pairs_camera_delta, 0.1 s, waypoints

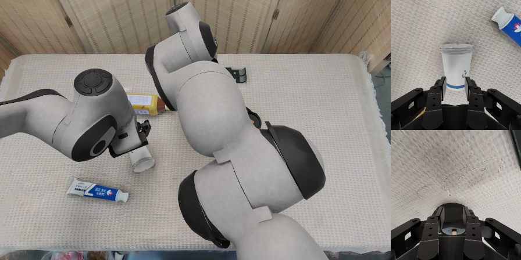R 91 -106 882, 42 62 66, 60 -74 31, 30. L -186 37 787, 1 39 92, -92 37 -15, 30. Camera 856, 0 -39 -92

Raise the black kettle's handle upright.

R: position x=+0 y=+2 z=-3 rotation rx=-0.2 ry=+0.1 rz=+0.1 | L: position x=+0 y=+0 z=+0 rotation rx=-0.2 ry=-0.4 rz=+0.5 grip=+1
